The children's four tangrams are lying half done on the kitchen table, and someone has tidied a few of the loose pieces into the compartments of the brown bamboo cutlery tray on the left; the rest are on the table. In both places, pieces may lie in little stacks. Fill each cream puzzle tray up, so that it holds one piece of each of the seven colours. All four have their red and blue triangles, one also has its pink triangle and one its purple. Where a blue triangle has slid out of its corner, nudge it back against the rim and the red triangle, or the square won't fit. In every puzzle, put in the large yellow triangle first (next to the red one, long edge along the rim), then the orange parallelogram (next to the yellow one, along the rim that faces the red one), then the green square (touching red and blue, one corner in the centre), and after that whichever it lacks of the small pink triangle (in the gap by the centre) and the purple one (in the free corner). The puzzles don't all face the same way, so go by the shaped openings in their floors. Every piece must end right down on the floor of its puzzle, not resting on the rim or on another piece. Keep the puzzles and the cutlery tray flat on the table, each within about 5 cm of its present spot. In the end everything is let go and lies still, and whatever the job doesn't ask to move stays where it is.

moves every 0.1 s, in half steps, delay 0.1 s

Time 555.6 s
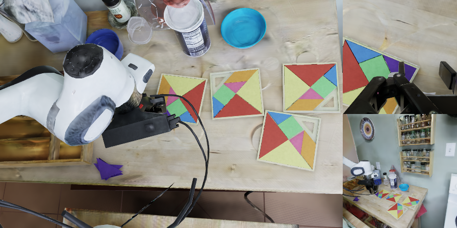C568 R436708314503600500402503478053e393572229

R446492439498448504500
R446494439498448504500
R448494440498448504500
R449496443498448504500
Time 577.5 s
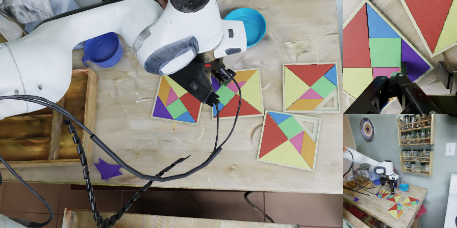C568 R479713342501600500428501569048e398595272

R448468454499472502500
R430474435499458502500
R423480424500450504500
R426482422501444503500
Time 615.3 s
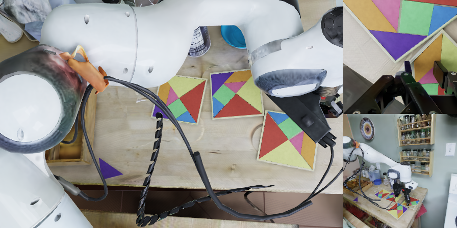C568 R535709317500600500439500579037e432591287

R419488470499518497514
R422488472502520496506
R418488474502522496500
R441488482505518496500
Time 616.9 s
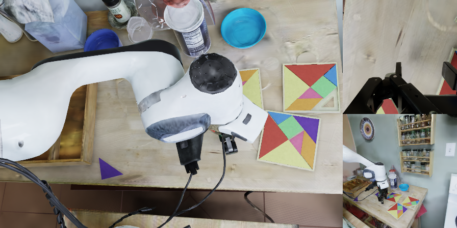C568 R483708301497600498481501598060e395581255

R448486495504522493500
R444486495504526493500e457504420
R436486493504530493500
R452486497504522493500
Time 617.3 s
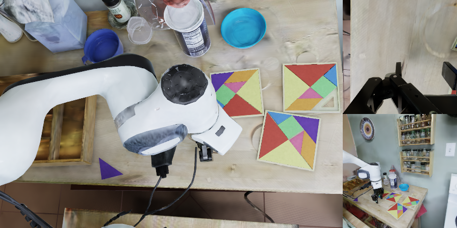C568 R472709298497600498494502600060e389581244

R449486498505522491500
R445486497507526492500
R432486495506530494500
R447486501506522494500
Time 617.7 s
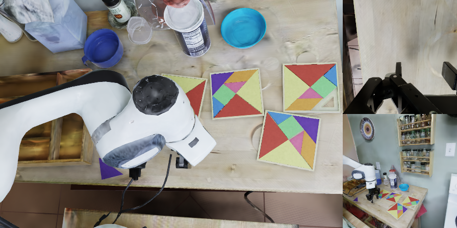C568 R461709295498600498507503600060e385581232

R443486501506522494500
R438488501505524496500
R426488499505528496500
R444486504506520497500
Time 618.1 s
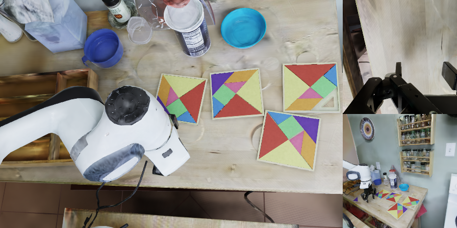C568 R450710291498600497520503598060e382583219

R439486504507520495500
R434486501506522497500
R421488498506526497500
R438488505506518497500
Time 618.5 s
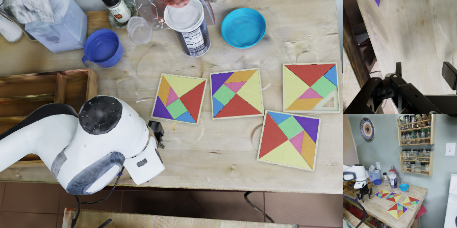C568 R440710288499600497532503595060e381585206

R434488505508518498500
R430490503508520498500
R428490502507520499500
R419492499505518498500
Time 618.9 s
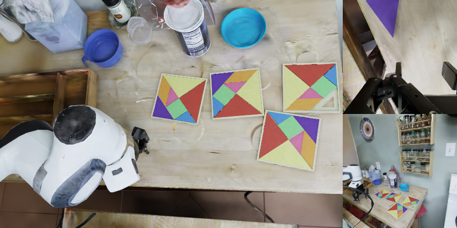C568 R431710286499600497540503591060e383586195

R419494499506516497500
R435494503506512497500
R439494508506510497500
R444494511505510498500
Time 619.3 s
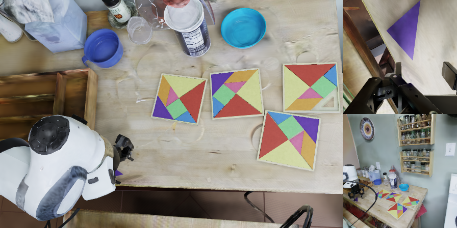C568 R419710282499600498549502587060e387588184

R445494514505508498500
R455494517505506498500
R458494518507504499500
R461494518506502501500
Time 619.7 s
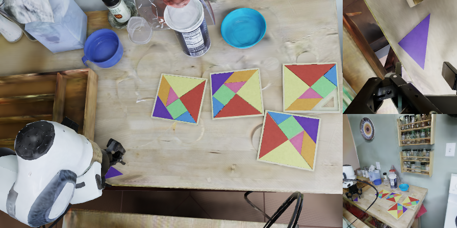C568 R413711281500600498553502585060e389589180

R463494519506502501500
R463494519e493528480
R465494518e492530482
R465494518
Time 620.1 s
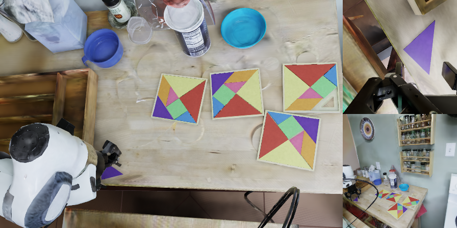C568 R410711280499600498555502584060e390589178

R465494518505500498500
R467494519505500498500
R473492520
R477492522505500498500
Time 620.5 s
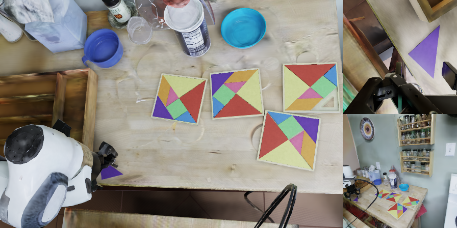C568 R408711280499600498555502583060e390591177

R481492522
R481492522
R482494520
R484494517
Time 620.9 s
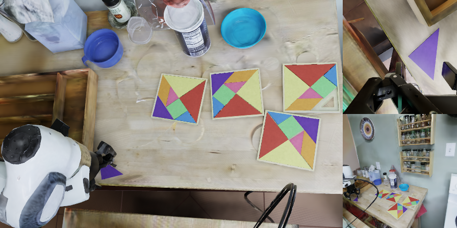C568 R407711280500600498556502583060e390591176

R491498513
R496498507
R500500504
hold
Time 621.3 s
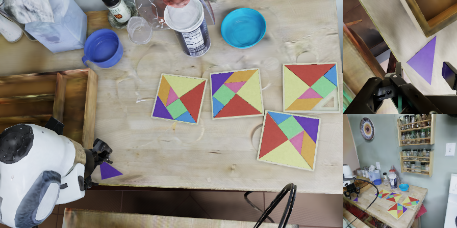C568 R405710282501600500555500583060e390593175

hold
hold
hold
hold
hold
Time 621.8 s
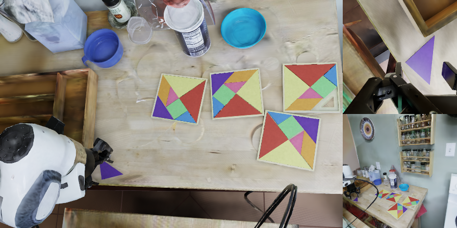C568 R406710282501600500556499583060e389593175

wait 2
R499508497
R499514497
R501514498
R502516501
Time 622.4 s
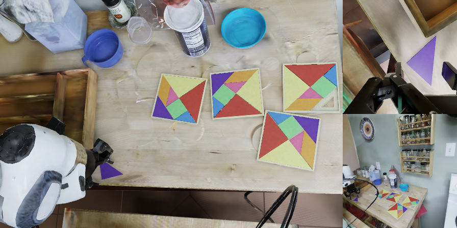C568 R406711282500600500556500583060e389594176

R501516503
R503516504
R503514504
R504512505
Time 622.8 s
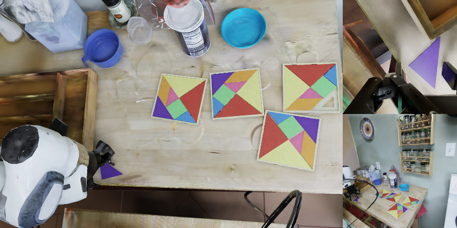C568 R405714281500600499557501582060e387595177

R503506506
R503502506504496500500
R505500507504496500500
R505500507504494500500
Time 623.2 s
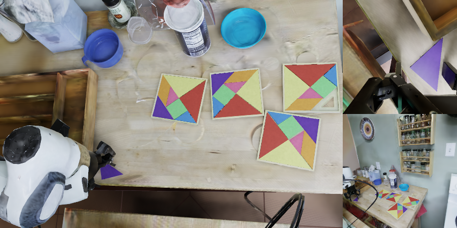C568 R405715281500600498557501582060e387595177

R506500506504494500500
R505500503
R504500500
R504500497
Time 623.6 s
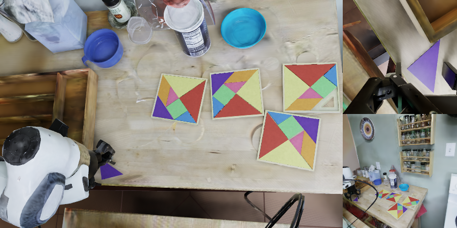C568 R405715282500600500555500583060e387594178

R504500497
R504500497
hold
hold
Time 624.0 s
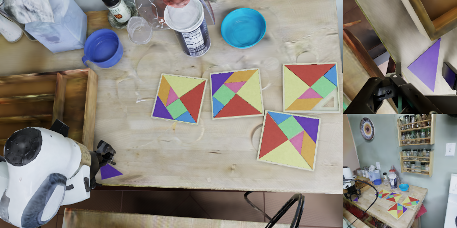C568 R406715282500600500555500584060e387593178

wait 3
R499498502
R499496502
R499496502
R499496502
R499496502
R499496502
R499496502
hold
hold
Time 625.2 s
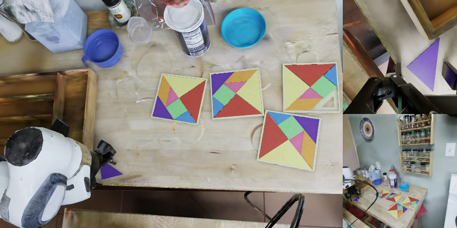C568 R406715282500600501555500583060e387593178

hold
hold
R501500498498500499490
R501500498498500499490
R501500498498500499493
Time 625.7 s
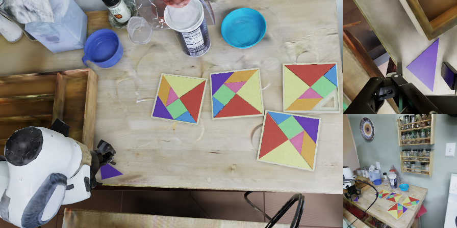C568 R406715282499600501555500583058e387593178

hold
hold
hold
hold
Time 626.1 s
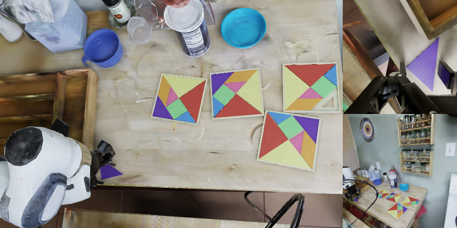C568 R406715282500600501555500583050e387593178

hold
hold
hold
R499500502500500500496
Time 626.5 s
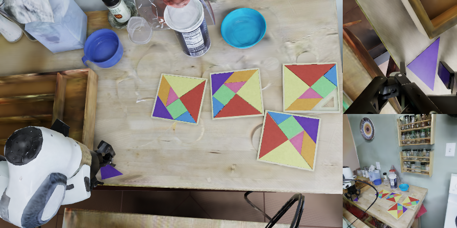C568 R406715282500600500555500584050e387593178

hold
hold
hold
hold
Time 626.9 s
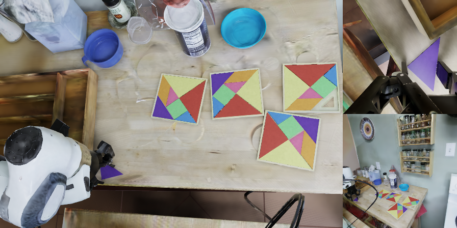C568 R406715282500600500555500584046e387593178

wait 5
R500500500500500500494
R500500500500500500494
hold
hold
hold
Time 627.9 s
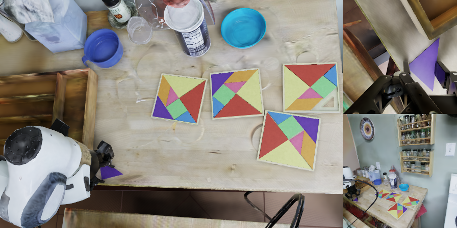C568 R406714282500600500555500584041e387593178

hold
hold
hold
hold
hold
R500500500500500500493
R500500500500500500493
R500500500500500500494
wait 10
R500492500
R500484500
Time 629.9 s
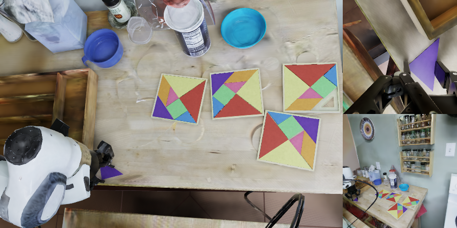C568 R406714282500600500555500584041e387593178

R508476502
R514472503
R538476505500496500490
R560480507500490500490
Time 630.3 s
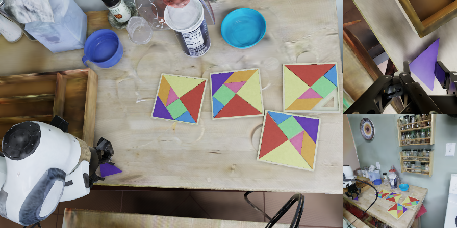C568 R407711284500600500555500584041e387593179

R583488511500484500490
R596492515500482500490
R587494515499484502490
R587496515499482502490
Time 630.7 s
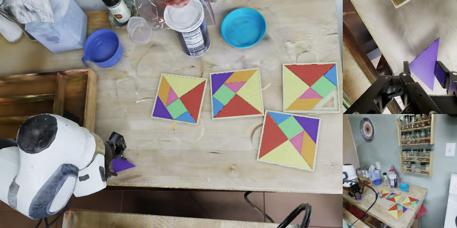C568 R418709286501600500550499587041e385592183

R586496517499478502490
R589496516499474502490
R565498510499480502490
R565498510500480504490
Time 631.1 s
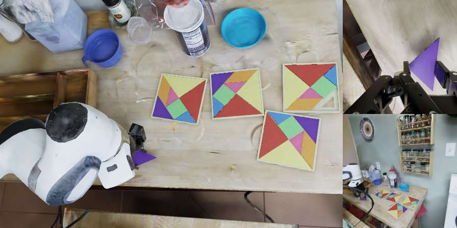C568 R432708289501600500541499591041e380592194

R569500512500476504490
R578498515498472504490
R559500513500480504490
R560500519501478503490
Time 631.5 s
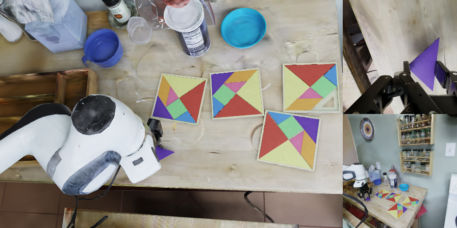C568 R443708291501600499532500595041e377591205

R565498523501474503490
R576498527501470503490
R557498524501476503490
R561500526503476504490
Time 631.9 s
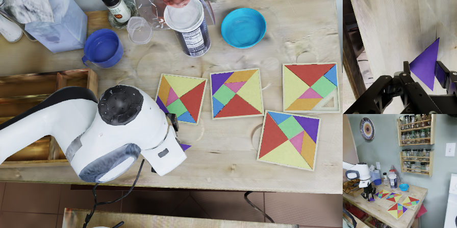C568 R454707293501600499521501598041e377589218

R567500527504472502490
R578500528502468501490
R558502522502474501490
R561504526501474503490
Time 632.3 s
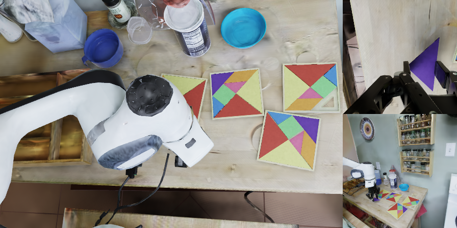C568 R466706296501600499509500600041e380587232

R565508526502470501490
R575508529500466500490
R556510523500474500490
R559510525500474500490
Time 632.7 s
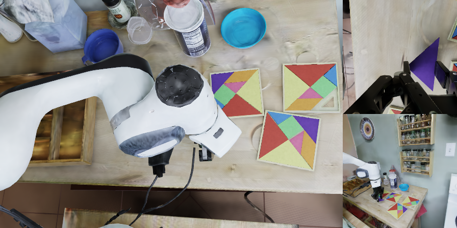C568 R477705299500600500497500600041e385585244

R564512528500470500490
R574512531500466500490
R556512528502472501490
R559512530501472503490
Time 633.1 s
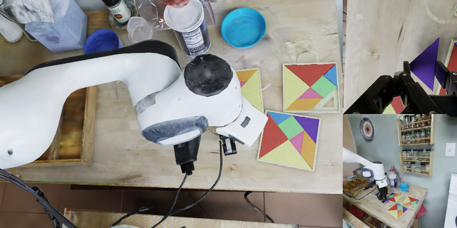C568 R488705301501600499484501599041e393584255

R564512530502470501490
R573512533502468501490
R553512528502474501490
R556512530502474501490
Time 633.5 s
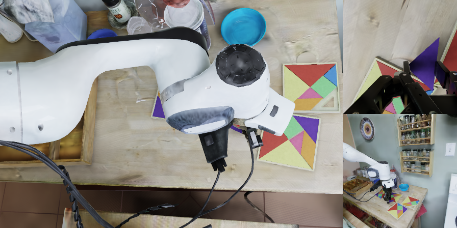C568 R499705304501600499472501596041e401584265

R560512532502472501490
R570514535502468501490
R552514530502476501490
R556512530502476501490
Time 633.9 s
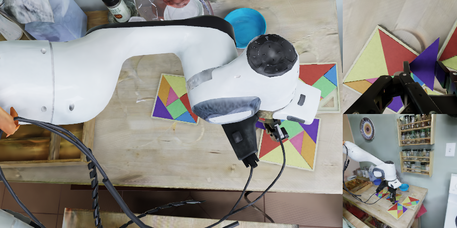C568 R511705307501600499461501592041e410584273

R560512532502474501490
R565514535501472503490
R573514537501472503490
R578516537501472503490
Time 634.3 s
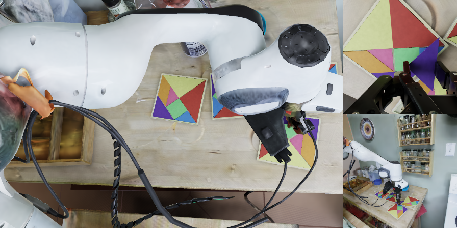C568 R522705309501600500452501588041e420585279

R562516533501476503490e573508528
R557518533498478504490e570512526
R548520533498480504490
R533520531498482504490
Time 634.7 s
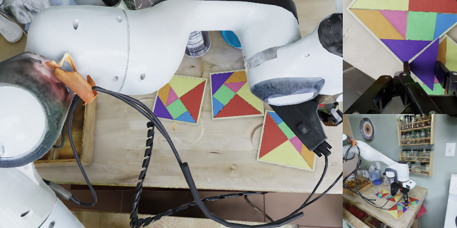C568 R536705312502600500444501583041e431587283

R528522529498484504490
R521524525498486504490
R515526522497488505490
R507526517495490504490
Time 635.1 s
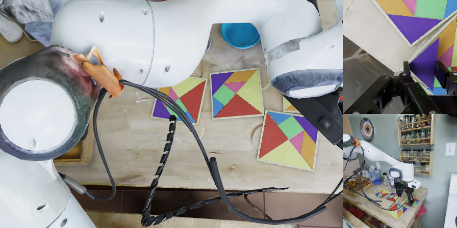C568 R543705315502600501439500580041e438588285

R502528517495490504490
R498528517496490503490
R496530516498490504490
R496532516497492505490
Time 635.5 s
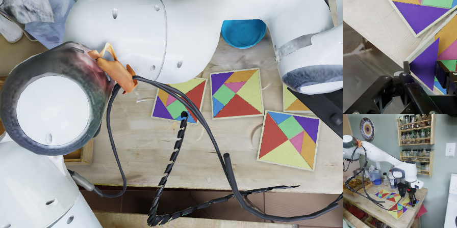C568 R547705316502600501438501578041e441590287

R491530513497494505490
R488532514497494505490
R483536514498494504490
R480534512498494504490
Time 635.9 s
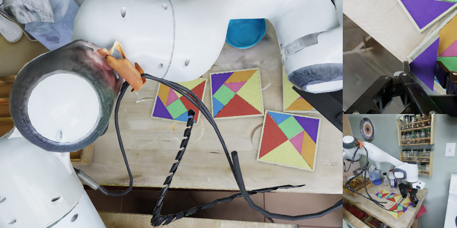C568 R550706316502600500437501578041e443591288

R477532513498494504490
R479528514500494504490
R479526514500494504490
R480526512500496504490
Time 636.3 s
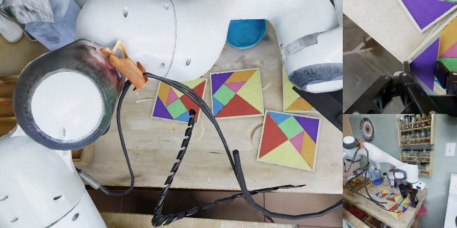C568 R550707316502600500437501577041e443592288

R478526511
R481522510
R486514509
R494506506
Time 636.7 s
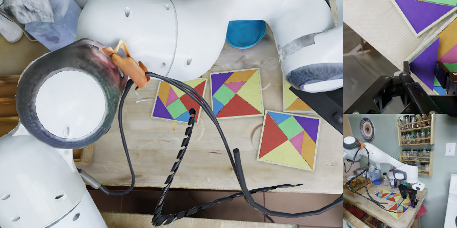C568 R547710317500600499435501576041e443592289

hold
hold
hold
hold
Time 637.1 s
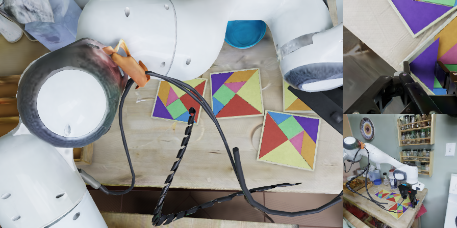C568 R547710318500600499435500576041e443593289

hold
R503504499
R503510499
R502514501
R502516501
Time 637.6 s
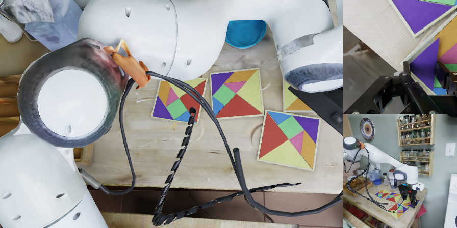C568 R547711318500600500435500576041e444593289

R503512504
R504508502
R504506502
R502504501
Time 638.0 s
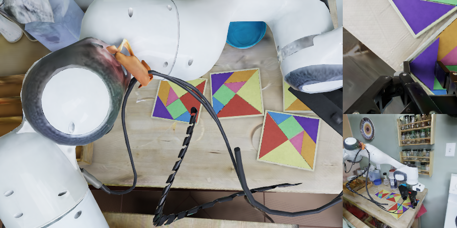C568 R547712318499600500435500576041e444594289

R501504503
hold
hold
hold
hold
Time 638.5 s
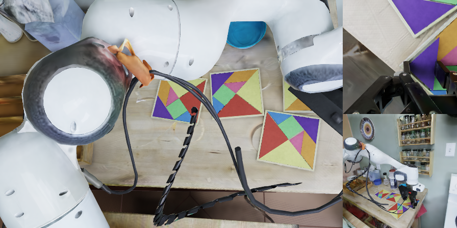C568 R547713318499600500435500576041e444594290

hold
hold
hold
hold
hold
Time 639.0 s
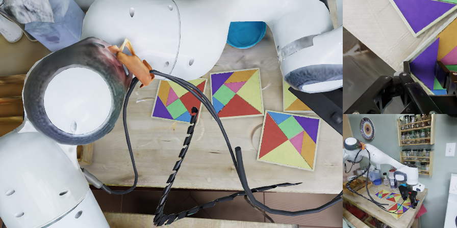C568 R547713318500600500435500576041e444594290

R500502500500498500514
R500504500500498500506
R500504500500498500506
hold
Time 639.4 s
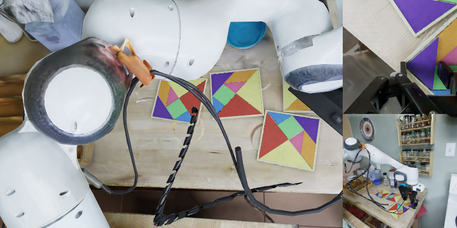C568 R547713318500600500435500576048e444594290

hold
hold
R504500497
R505500496
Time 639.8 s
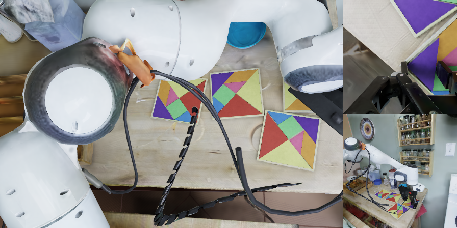C568 R547713318500600500435500576047e444594290

R506500494
R507500492
R507500492
R507498492
